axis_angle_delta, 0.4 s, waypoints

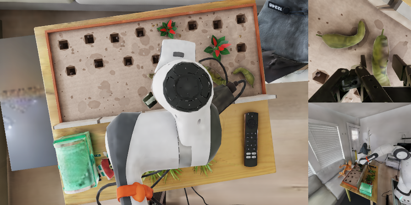R 600 39 47, 1 0 -100, -64 77 -1, 45. Camera 602 102 777, -6 -5 -100, 0 -100 5

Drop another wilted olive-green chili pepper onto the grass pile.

position: 0.1 0.0 0.0; rotation: 0.17 0.99 0.00 0.2; gripper: 0.0
